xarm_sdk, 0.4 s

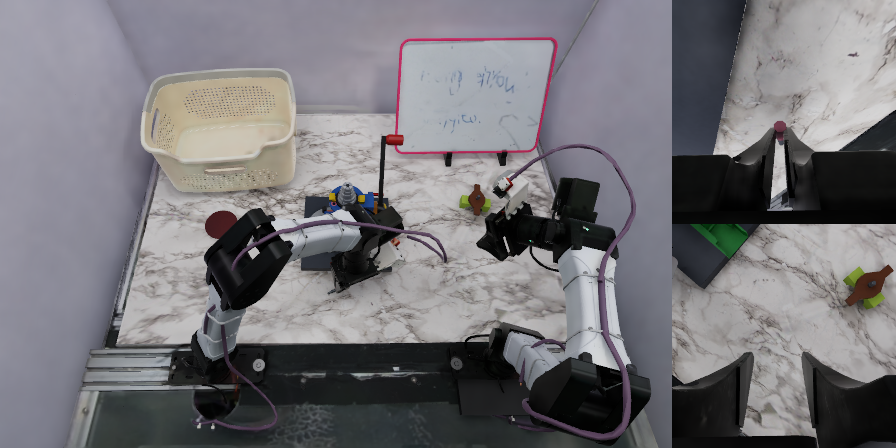R 233 -282 176, 57 48 -67, 64 -77 0, 48. L 177 32 33, -6 -2 -100, -92 -39 7, 10. Camera -168 55 940, 49 -1 -87, -1 -100 1
right.set_servo_cartesian([232.9, -281.9, 176.4, -179.7, -48.1, 39.8])
right.set_gripper_position(445)
left.set_servo_cartesian([176.7, 31.6, 33.2, 176.1, 0.4, -67.0])
left.set_gripper_position(93)

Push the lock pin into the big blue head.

right.set_servo_cartesian([236.3, -281.1, 174.8, -182.2, -47.5, 42.9])
right.set_gripper_position(454)
left.set_servo_cartesian([179.4, 28.4, 45.5, 176.4, -2.3, -67.5])
left.set_gripper_position(0)
